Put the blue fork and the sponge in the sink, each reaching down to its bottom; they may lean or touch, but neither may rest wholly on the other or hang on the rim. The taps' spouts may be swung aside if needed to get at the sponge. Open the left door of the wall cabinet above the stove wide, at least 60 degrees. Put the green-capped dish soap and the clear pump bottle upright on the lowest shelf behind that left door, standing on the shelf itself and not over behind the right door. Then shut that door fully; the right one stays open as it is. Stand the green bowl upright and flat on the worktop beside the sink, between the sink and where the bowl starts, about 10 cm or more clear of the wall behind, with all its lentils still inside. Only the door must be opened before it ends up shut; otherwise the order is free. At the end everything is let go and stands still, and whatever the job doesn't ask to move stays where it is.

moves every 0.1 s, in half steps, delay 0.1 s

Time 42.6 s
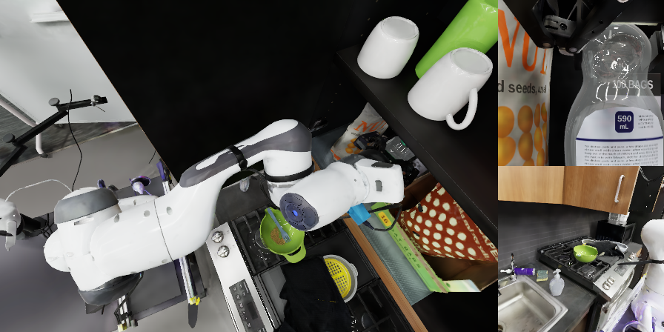C563 R590623324581528552446500584061e428622269

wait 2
R499502498500500500516
R499502498500502500516
R499502498500502500516
R499502498500502500511
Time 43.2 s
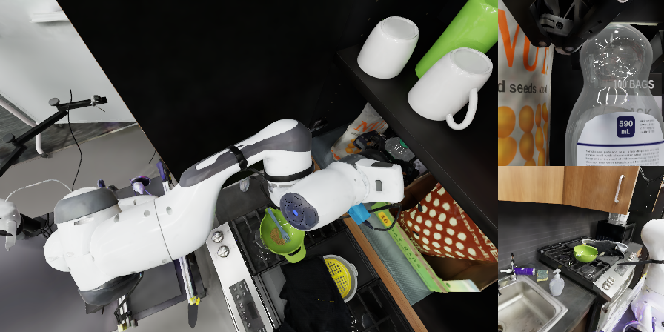C563 R590623324581528552446500584071e428622270

hold
hold
R500504500
R500504500
R500504500
R500504500
R500504500
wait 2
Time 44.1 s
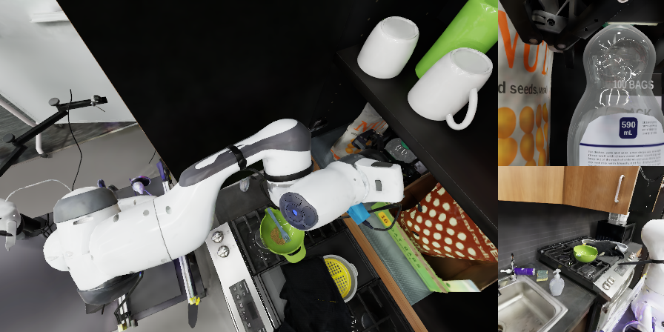C563 R590623324581528552446500584077e428622270

hold
hold
hold
hold
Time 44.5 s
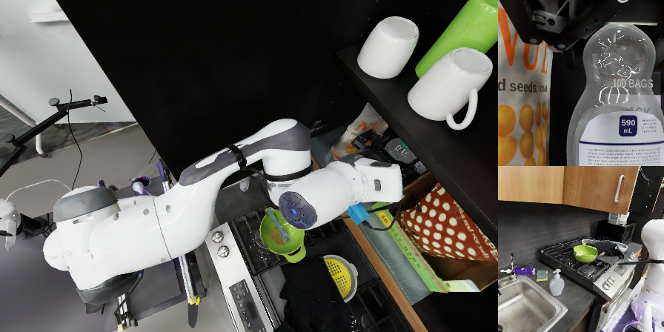C563 R590624324581528551447500585077e427622270

R475496484
R450492468
R446492464
R434492459
R425494459
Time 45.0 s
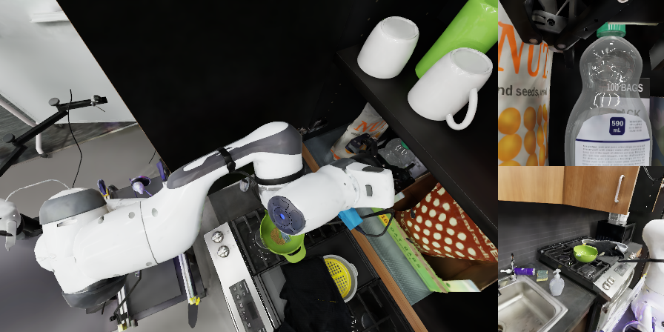C563 R585622319582528550448501585077e421621268

R415492458503494501500
R430492468503492501500
R423492467503490501500
R418494468503490501500
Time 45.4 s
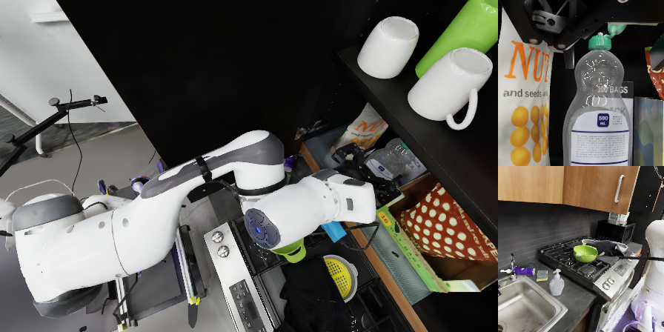C563 R576622312583529548450501586077e411620265

R406494463502490499500
R420494471502490499500
R415508479502488499500
R411524483502484499500
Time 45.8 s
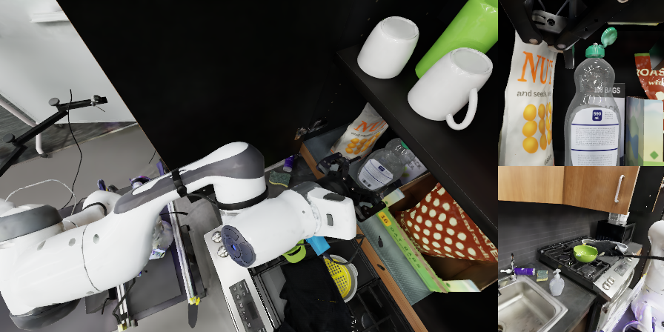C563 R567621306583529549449501586077e402622260

R403536485502482499500
R416528489503482498500
R415532490503480496500
R412538494502478495500
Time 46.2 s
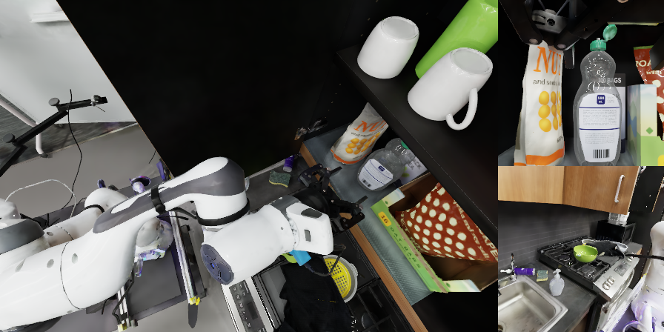C563 R557627302581529551447498585077e393626254

R407548492499478494500
R418536497499480494500
R421540498501478493500
R421546498501474493500
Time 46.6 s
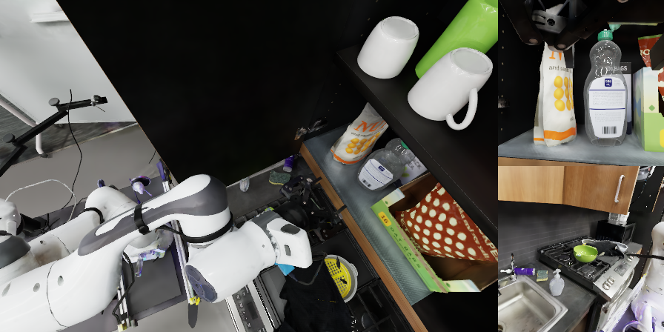C563 R548634300578529556443497582077e385633248

R420558496501472493500
R434548496501476493500
R438554495502474492500
R440562499504470491500
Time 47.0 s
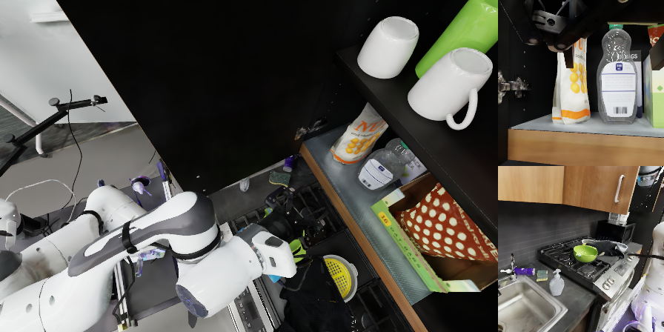C563 R540643299573529561437497577077e379640243

R441574496504468491500
R451556498504472491500
R450556500507472492500
R449560503507470492500
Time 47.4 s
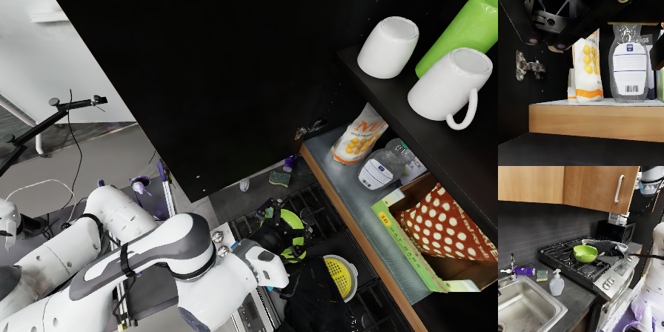C563 R534654297567529569429496571077e376648237

R446572502505468493500
R455556502504472491500
R454556507506470490500
R451560515506466490500
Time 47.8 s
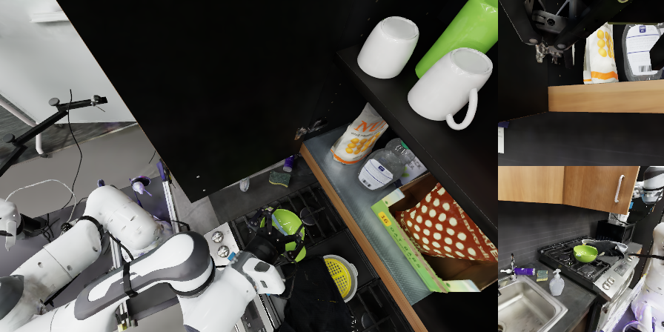C563 R528665297559528576423494563077e374656233

R448572522504462491500
R458554519504468491500
R460550531506466490500
R459550546503464489500
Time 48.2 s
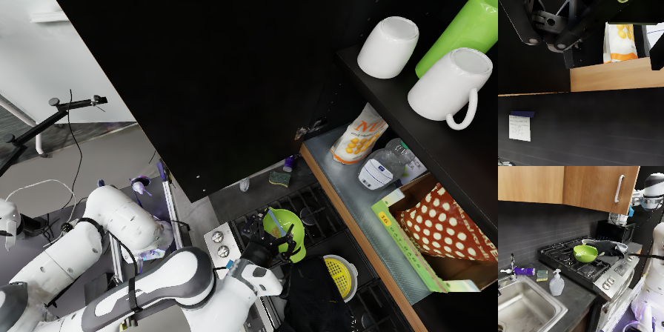C563 R522676298549527583415492552077e373662231

R459558557503458489500
R469542547504466491500e533558468
R474538556504466491500
R471534564504462491500
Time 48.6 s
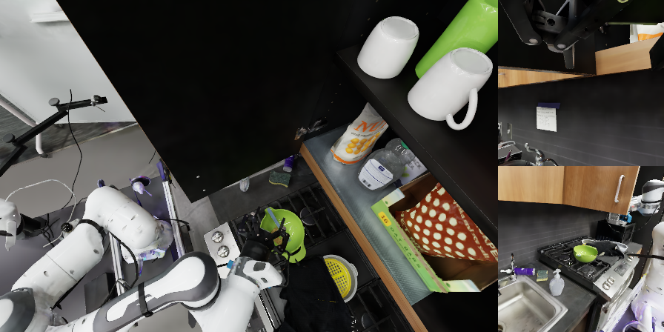C563 R517684304537528589409492540077e376666228

R468538575501458490500
R469538584501456490500
R472536586502456492500
R475534587502456492500
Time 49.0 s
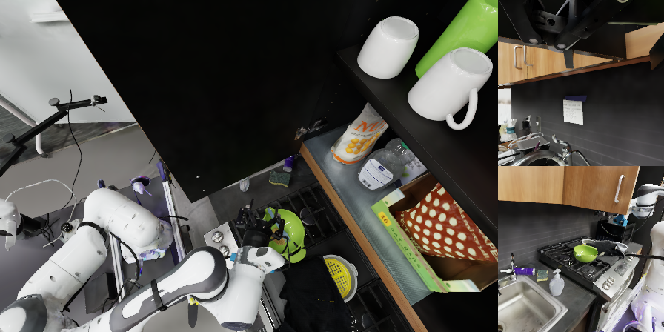C563 R512691315522528593403493524077e382668226

R484524562502466492500
R486524561502464492500
R482528563501462493500
R478536572501458493500
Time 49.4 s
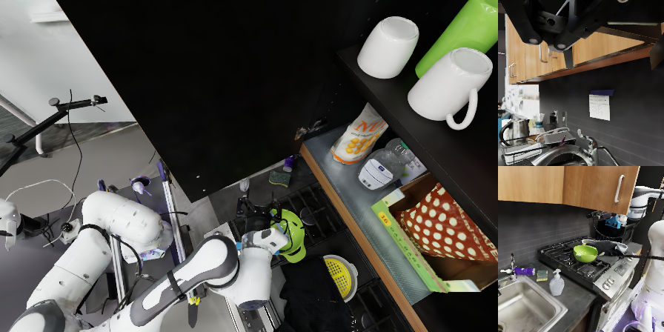C563 R509696327507529595401493509077e392669224

R485528556501468493500
R487534560501466493500
R486540561498462492500
R485546563498458492500
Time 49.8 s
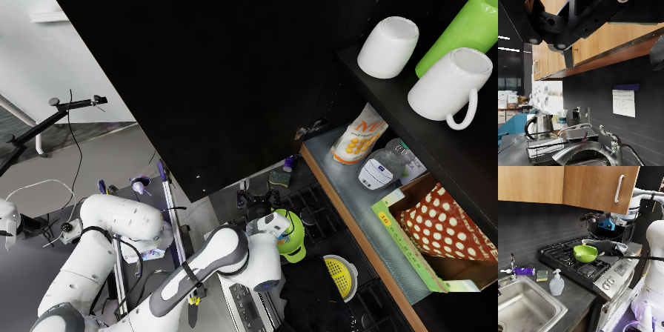C563 R506700337493530595400493495077e403670223

R485556568496456493500
R487562571495452491500
R489562563495456491500
R494566558495454491500
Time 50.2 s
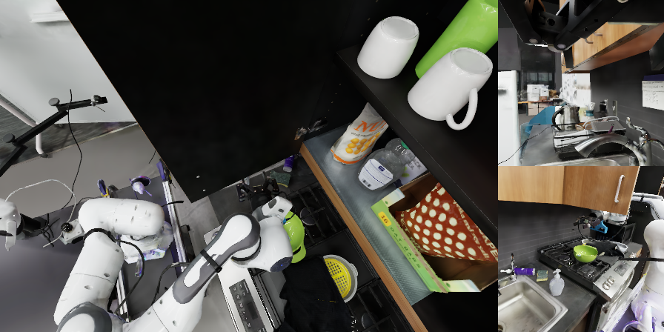C563 R502707347477533592403494477077e416671225

R494572556495452491500
R497568545497456490500
R499574544497454490500
R500580541496452489500
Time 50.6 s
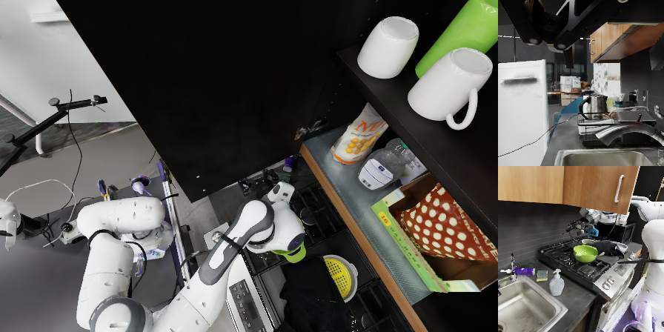C563 R500716356460536584409495459077e432672229

R501572534497458490500
R504578532499456489500
R506584531499452489500
R506578524500456491500
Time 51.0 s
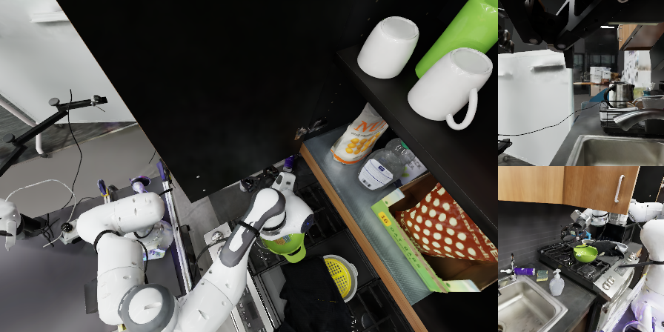C563 R500727362447541574418497443077e446674236

R509584525500456491500
R510590522500454491500
R510584517501458490500e580554570
R511588519502456492500e579560577
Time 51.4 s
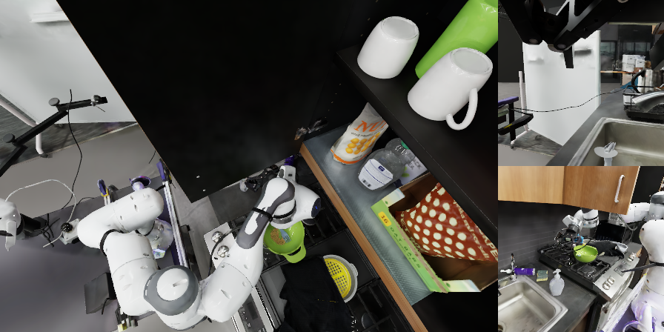C563 R500738365436547561430497429077e457676246

R512592521502454492500
R511586519504458495500
R512588521503458496500
R511584519503460496500
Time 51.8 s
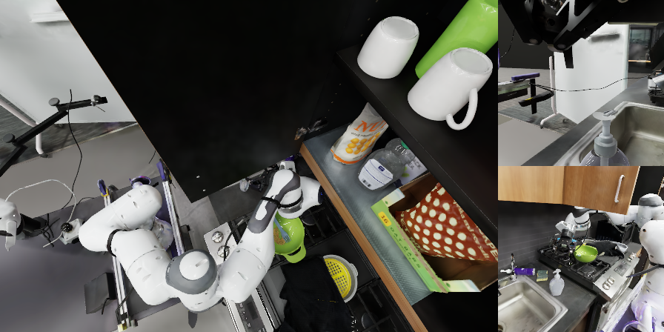C563 R501750367429552547444498417077e467680255

R509578516503462496500
R508568514503466496500
R506558510503470498500
R505548509504474500500
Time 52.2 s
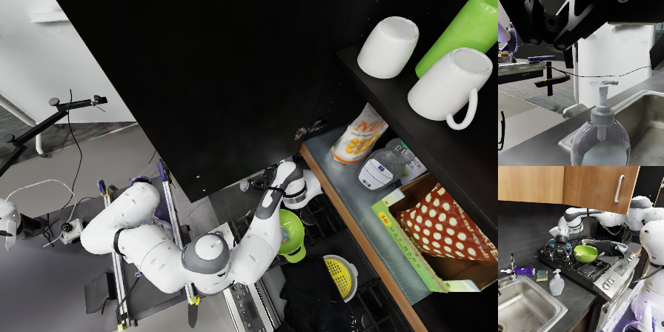C563 R502760370425555535456498410077e473684265

R505542504504478500500e524516555
R502538503505480502500e521512550
R501536502503482501500
R499530503503482501500
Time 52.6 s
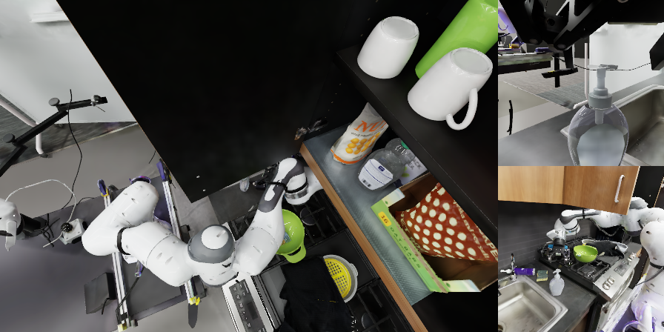C563 R503765371423557530462498407077e476686271

R499528503503482501500
R499526503503482501500
R500522500503484501500
R499518498503486501500
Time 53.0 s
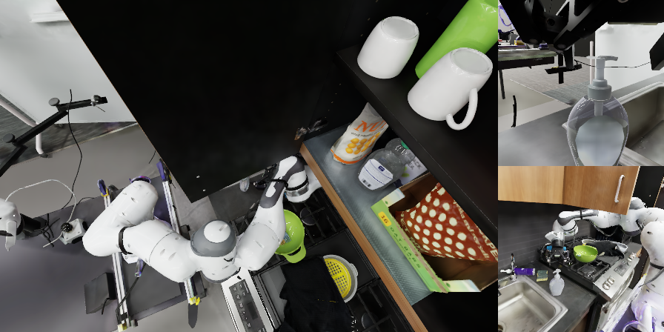C563 R503767372423557527466498406077e477686274

R498514497503488501500
R496514497504488503500
R496512497504488503500
R496512497504488503500
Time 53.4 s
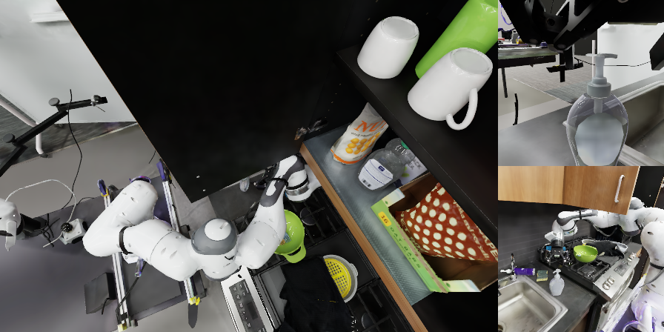C563 R504768371422557526467498406077e477686275

R497512502504492503500
R497510504
R499506503
hold
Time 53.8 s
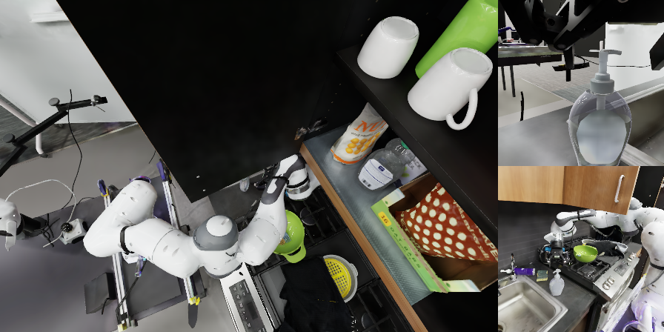C563 R503769371421557523471499404077e478687277

hold
hold
hold
R497496499
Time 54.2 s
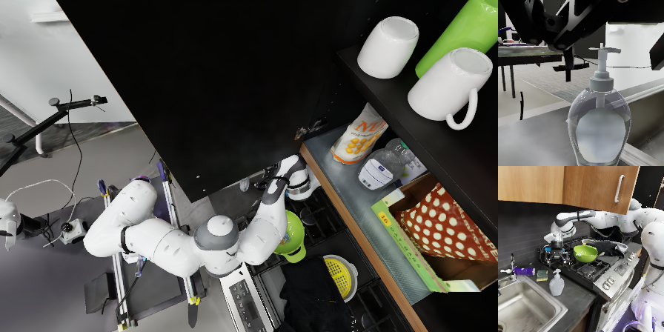C563 R503770371421556524471499404077e478688278

R497496499
R497496499
R497496499
R497496499
R479508503
R462520505
R463520504
R462528510
R464530513
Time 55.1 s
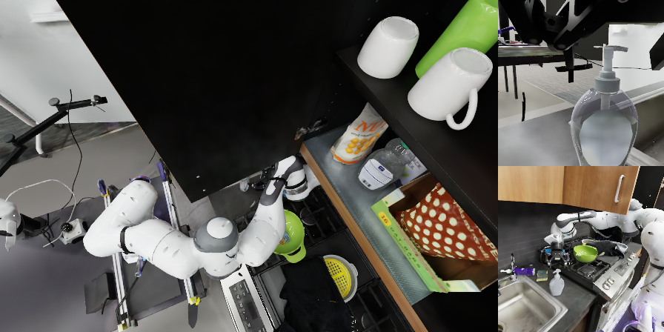C563 R500771371420555523473500404077e478688276

R464532513e496492489
R471526514e497490495
R476524511496504497500
R480518509496504497500
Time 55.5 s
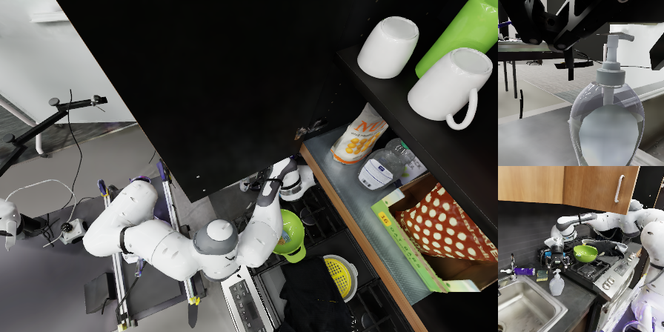C563 R495774372420555523473501404077e477689275

R482516508496504497500
R482516505496504497500
R482518505496504497500
R483518503496506497500
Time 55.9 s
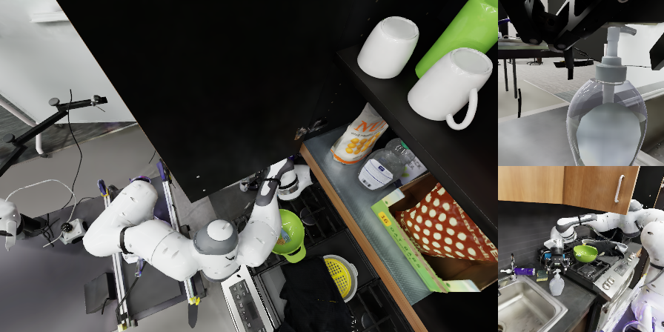C563 R493776374420555523473501404077e477689275

R488516502496506497500
R491514500495506496500e499482498
R496512500494504497500e498482501
R497510499494504497500
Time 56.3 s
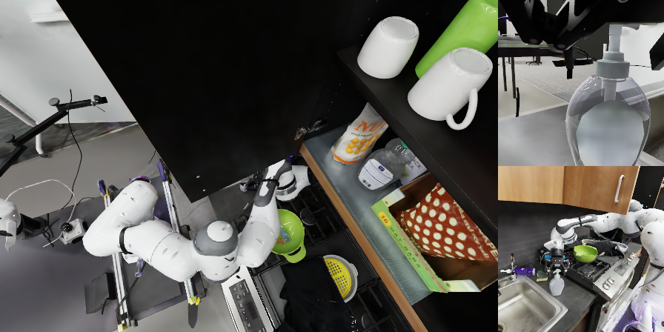C563 R491777374420555524473502404077e477689274

R497508499494504497500
R500506500494504497500
R497504499495504498500
hold
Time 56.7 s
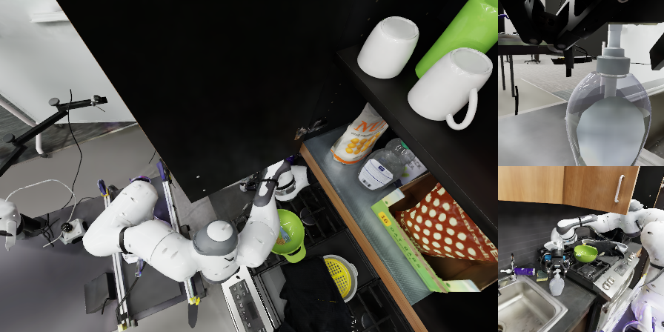C563 R491778374420556524472501404077e477689274

hold
hold
R499496503
R500498504
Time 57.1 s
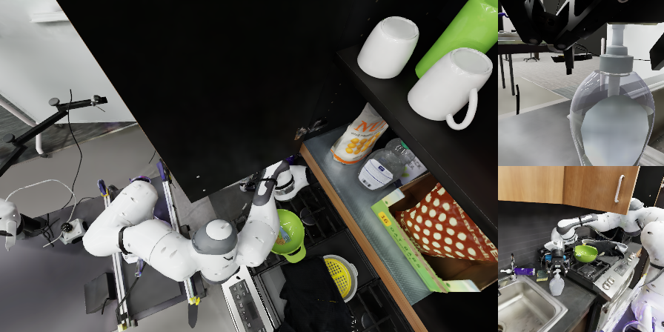C563 R491778374421557523471499404077e477687274

hold
hold
hold
hold
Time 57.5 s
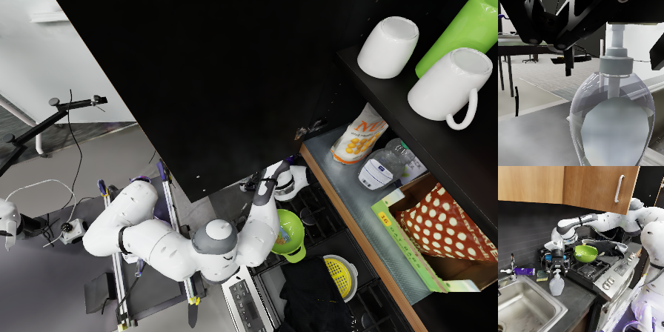C563 R490778374421556524471499404077e477687274

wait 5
R503500501502500499460
R501500502502498499460
R500500500502498499460
R500500500500498500460
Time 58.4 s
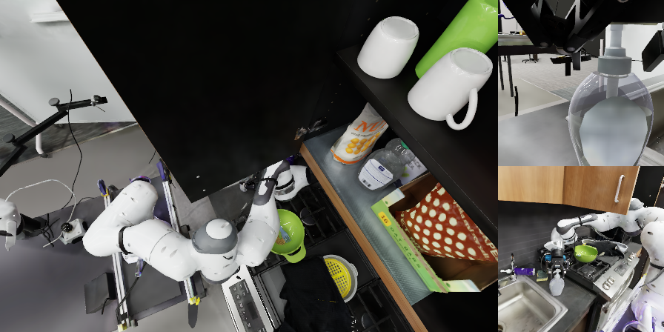C563 R491778374421556524471499404060e477687274

R500500500500498500460
R500500500500498500460
R499500498500500500464
R499500498500500500469
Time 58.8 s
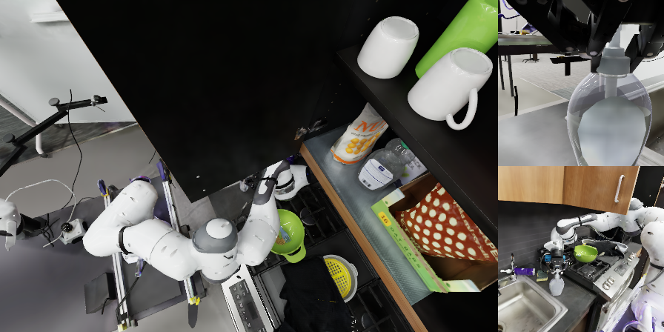C563 R491778374421557524471499404030e477687274

R499500498500500500469
R499500498500500500469
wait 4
R499480498
R499460498
R498440497
R497424495
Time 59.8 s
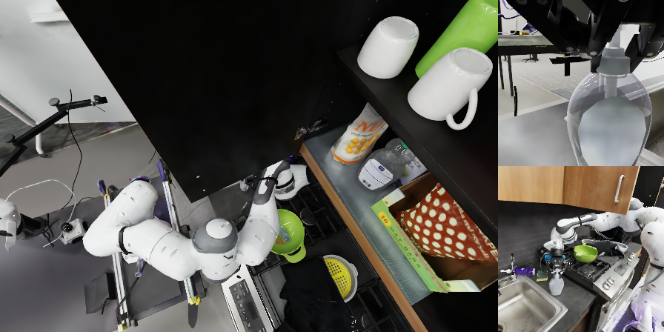C563 R491777375421557524471500404030e477686274

R494436494
R491454491
R488472491
R485480494
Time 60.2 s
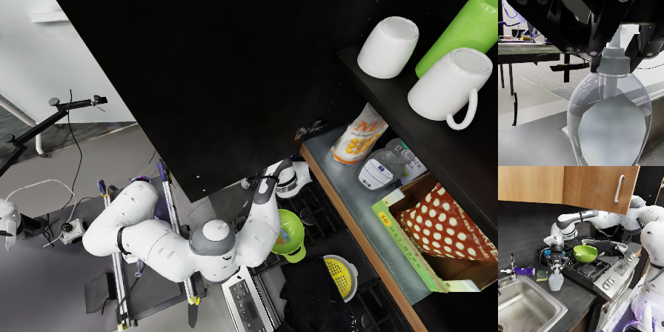C563 R492770375422557524472502404030e476684273

R485482494
R488482495
R490484494
R494488494
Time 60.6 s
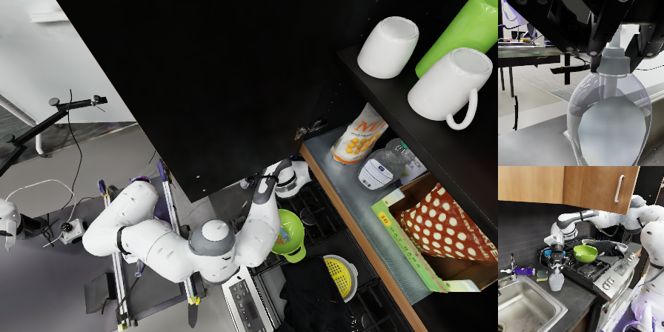C563 R491769375421556524471500404030e476683273

R498492497
hold
hold
hold
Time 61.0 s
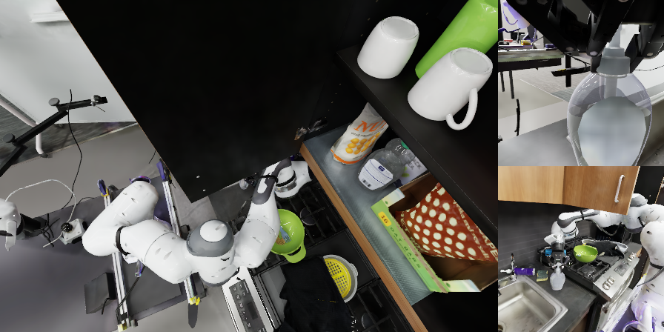C563 R491768374421557523471499404030e476682272

R499502503
R501502502
R501502502
R501502502
R501502502
R501502502
R501502502
R510488510504510507490
R520472519505518513490
R533454527506532519490
R545442532509540525490
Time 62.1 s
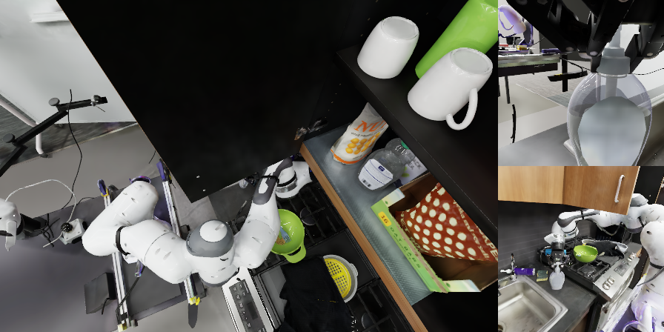C563 R491765375420554527467498406030e475681271

R552432533510546526490
R555430533510550526490
R555426520510554522490
R552420508509556520490
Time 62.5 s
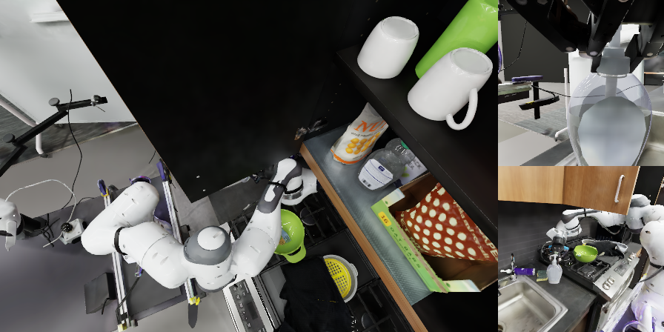C563 R496756378421544542451496413030e474682268

R548412483506556515490
R541406463503556510490
R538402440499556503490
R533402423495556498490e386440385
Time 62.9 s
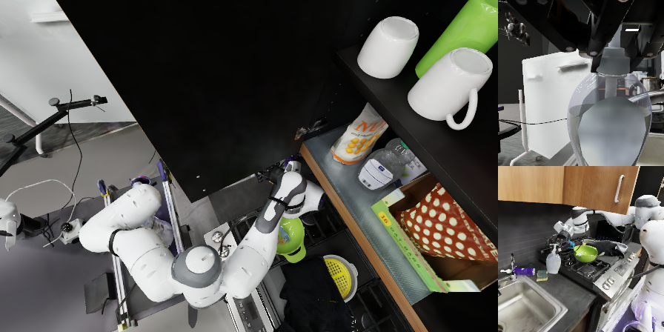C563 R506742376434535567427493432030e466680255

R528404409490556494490e372426393
R525406404486554492490
R522410403486554492490
R523412405484554491490
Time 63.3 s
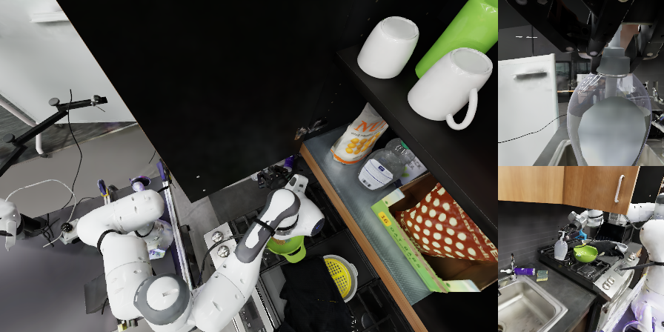C563 R513725362455537582411493455030e449673239

R524414407484554491490
R526416406484554493490
R529418404484556493490
R532418405484556493490
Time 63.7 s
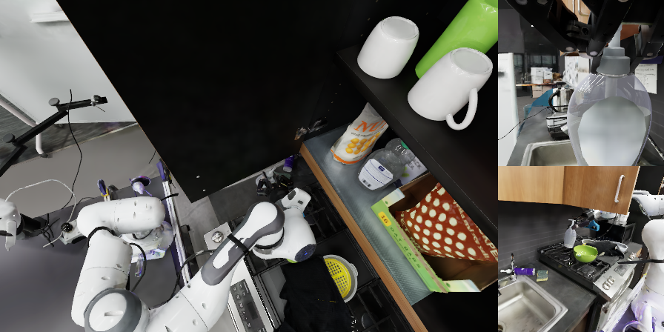C563 R518710347480542589402495480030e428663231

R534416404484556493490
R534416404484556493490
R537414402485556494490e385446516
R539412401485554494490e394450522
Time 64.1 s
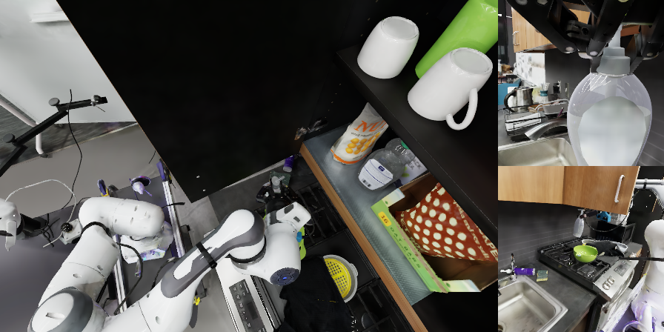C563 R523695332506547588400498508030e409654230

R542406403487552493490
R545402404488550495490
R550396408489546497490
R553392409489542497490
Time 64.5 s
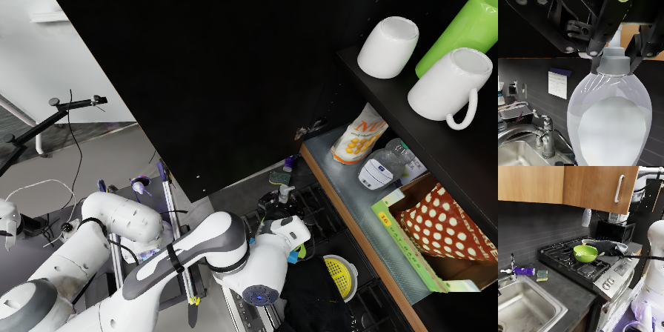C563 R529680318529550582406500533030e395648233

R559384412490536499490
R563378415493532499490
R569374423494528501490
R574374427494526506490
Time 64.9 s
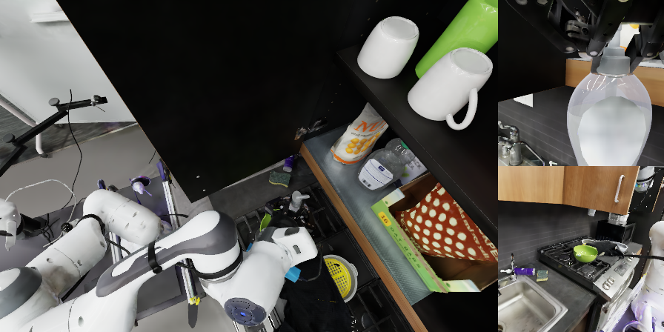C563 R534665307542551575412502548030e390643237

R585374439492524507490
R597374453492524507490
R612382479492522507490
R623392496492520507490
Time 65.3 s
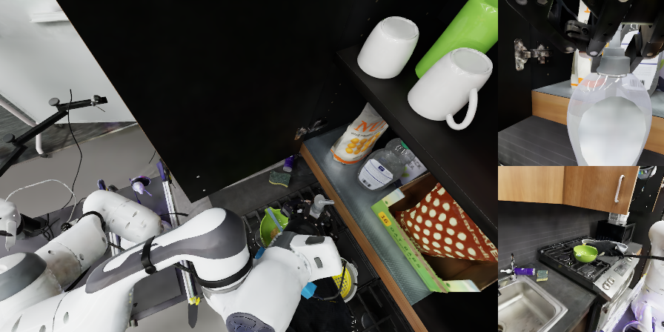C563 R545644297551553568420500559030e396635243

R622422517492516507490
R615444530493512504490
R584466524493508504490
R575480527494506501490
